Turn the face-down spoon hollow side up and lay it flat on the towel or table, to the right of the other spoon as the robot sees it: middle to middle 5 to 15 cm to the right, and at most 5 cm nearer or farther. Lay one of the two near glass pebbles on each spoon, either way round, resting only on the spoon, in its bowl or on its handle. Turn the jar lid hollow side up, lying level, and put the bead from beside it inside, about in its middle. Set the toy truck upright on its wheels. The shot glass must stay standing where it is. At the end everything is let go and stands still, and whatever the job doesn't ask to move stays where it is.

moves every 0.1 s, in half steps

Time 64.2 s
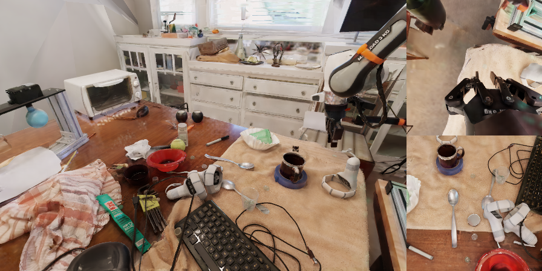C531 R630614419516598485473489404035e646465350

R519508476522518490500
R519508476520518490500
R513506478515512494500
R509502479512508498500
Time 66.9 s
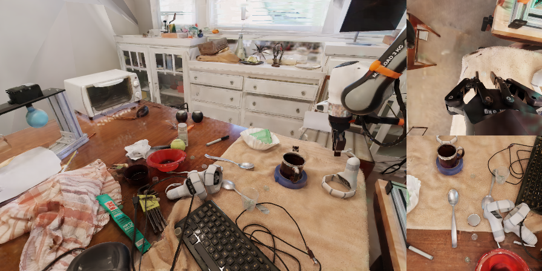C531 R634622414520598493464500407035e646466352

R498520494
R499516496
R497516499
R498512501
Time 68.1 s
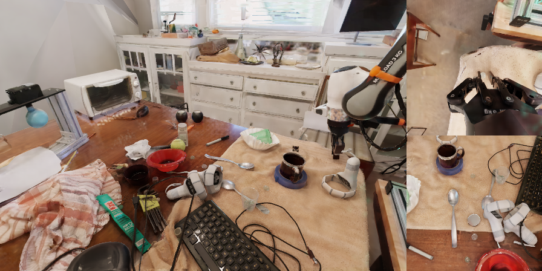C531 R634624413520598493465501406020e646467354

R503516501499502503476e502508516
R503516501499502503485
R503516501499502503487
R502516499499502503487
R502516499499502503487
R502516499
R502516499
R502516499
R502516499
R502516499
R502516499
R502516499
R502516499
R502516499
R502516499
R502516499
R502516499
R502516499
R502516499
R502516499
R502516499
R502516499
R496494500
R491474499499504503490
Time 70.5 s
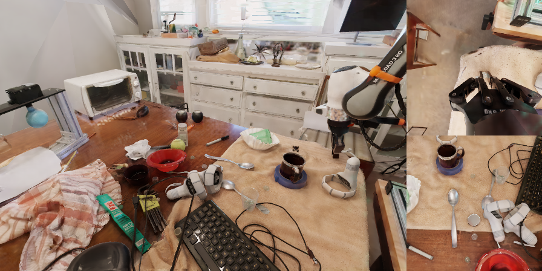C531 R634624414520598493465501406014e646467353

R462462495501516502490
R435452493503528503490
R429452489503530501490
R418456482503534501490
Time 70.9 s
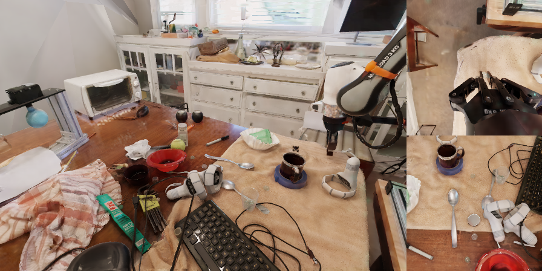C531 R626621414517598494455503411014e644466351

R415462479501538502490
R419468478501536502490
R415472479500538500490
R412474478500540500490
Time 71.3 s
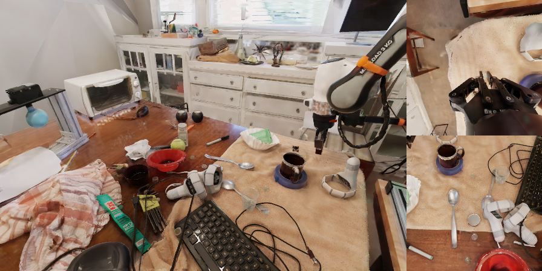C531 R613618412514599495440504420014e641465349

R417476478498538501490
R412478478498540501490
R409482479498542501490
R413486480498540501490
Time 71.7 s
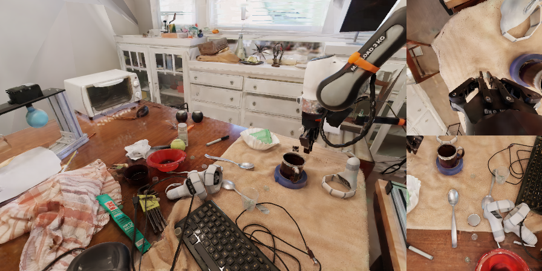C531 R601616410511599495426505433014e638465348

R408490477496540501490
R405494476494542502490
R410498479494540502490
R409498479494540502490
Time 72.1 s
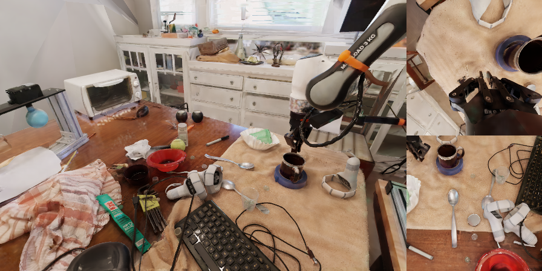C531 R588615408508600495414505449014e635466349

R404500479494540500490
R410500479494538500490
R406500478492540501490
R402502478492542501490
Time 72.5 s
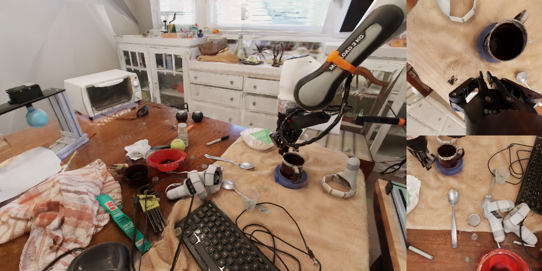C531 R575615406506600495406503466014e631468351

R409502479492540501490
R406504478492540501490
R403504477492540501490
R408504477492538501490
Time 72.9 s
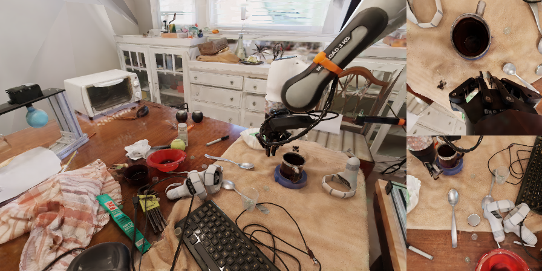C531 R562616405502600494401501485014e626470353

R405506476492540501490
R406506478491540499490
R413508480491538499490
R437506486491528499490
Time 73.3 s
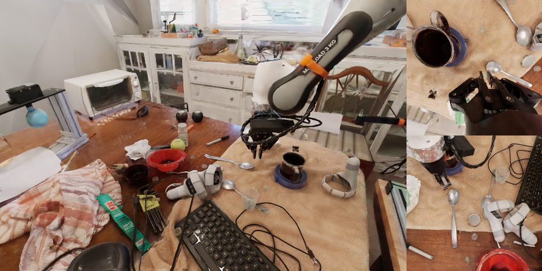C531 R550616402500600494400500501014e622473355

R448508488491524499490
R458510490491520499490
R460510490491518499490
R462508489491516499490
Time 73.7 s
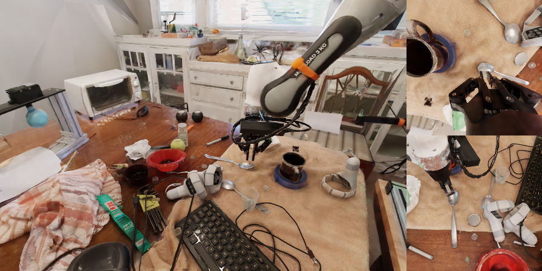C531 R542618401498600493401499512014e618476357

R466506489493514498490
R472504489493512498490
R479508491492510497490
R486510492493506498490
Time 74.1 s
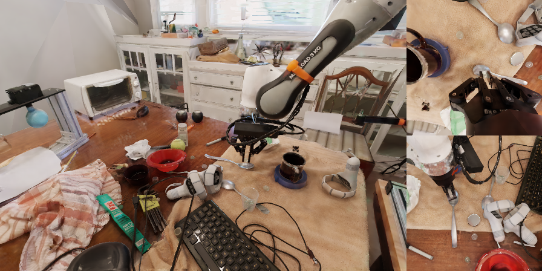C531 R539620401497600493401499517014e616478357

R489514494493506498490
R491514493493504498490
R491510493495504498490
R491504493495502498490
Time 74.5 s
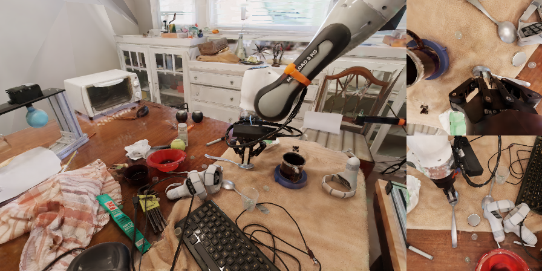C531 R539622400498600492402500518014e615479358

R492500495496502500514
R492498495496502500508
R492496497496502500508
R492496497
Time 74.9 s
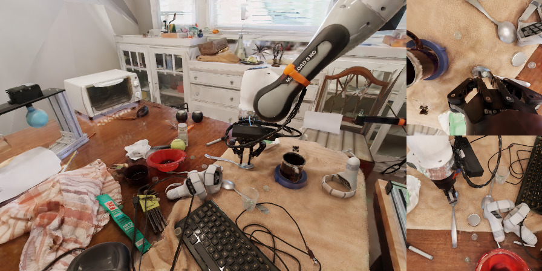C531 R538622401498600492402499518022e614479359

R494498496
R498498494
R500500496
hold
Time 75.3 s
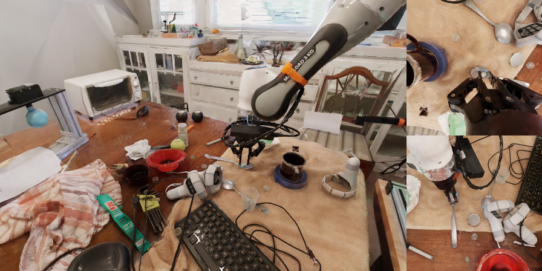C531 R537622400498599490402500520022e614480359

hold
hold
hold
hold
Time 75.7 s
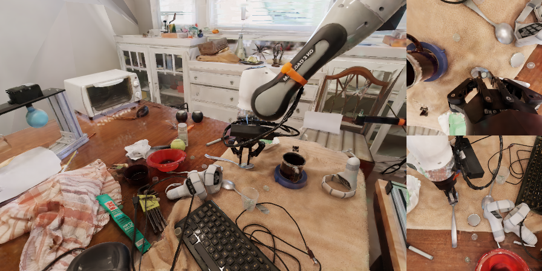C531 R538622400498599490402500520022e614480359

hold
hold
R498480501494500502500
R494460500491500504500
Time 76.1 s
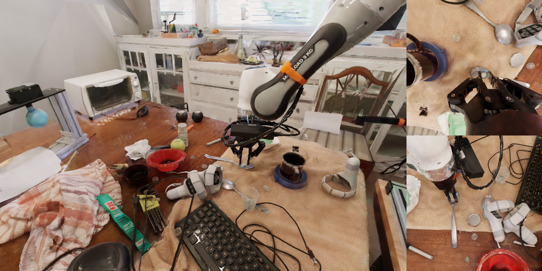C531 R537621400498599488402500519022e614480359

R479454502475502507511
R467450504463504510511
R455458506454504513517
R444472511450504515509
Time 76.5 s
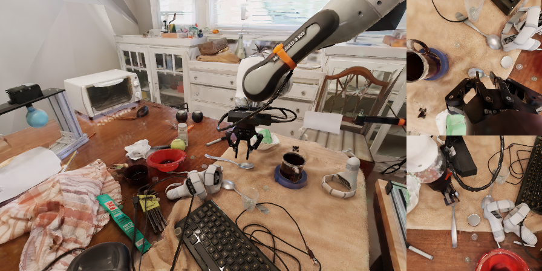C531 R534614399494596472402500520037e616481362

R434490512446506516516
R427502511446506514509
R425508512444506515517
R425510512446506514509
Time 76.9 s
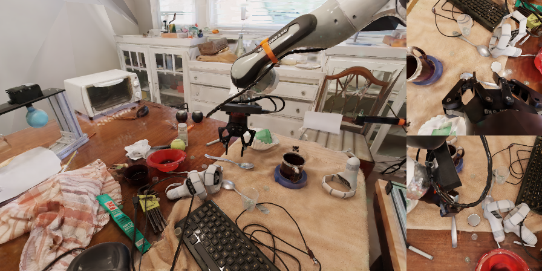C531 R526613399489584448402500522053e615492372

R439508515460506513508
R446508514466506511500
R453506512469506510500
R457500510471504507500
